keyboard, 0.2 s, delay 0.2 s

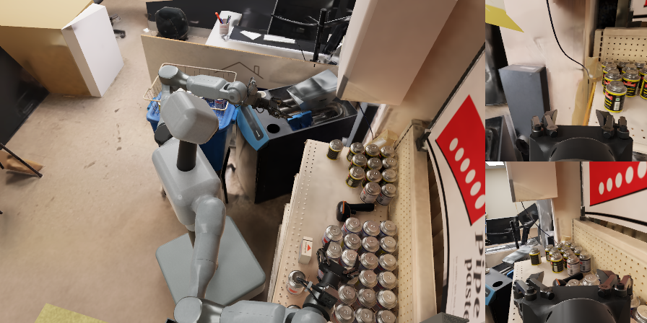R 321 989 406, 49 26 83, 85 5 -52, 89. L 232 1111 1142, 93 37 -3, -3 0 -100, 69. Camera 1267, 0 80 60, 100 0 0

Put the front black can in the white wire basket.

L> d43 f2 s41 e2 j5 x1
